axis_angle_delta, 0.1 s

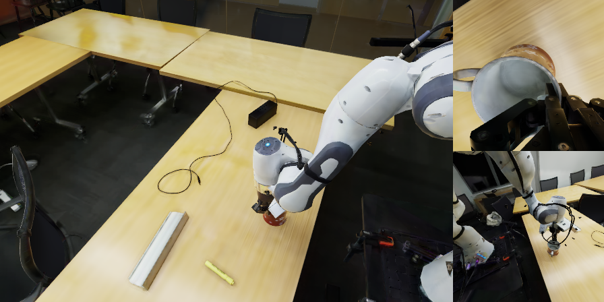R 517 -152 121, -8 -8 -99, 60 79 -11, 6. Camera 488 425 976, 21 -68 -70, -96 -28 -2

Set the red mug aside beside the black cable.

position: 5.3 0.0 -0.3; rotation: -0.09 -0.04 1.00 7.7; gripper: 0.0
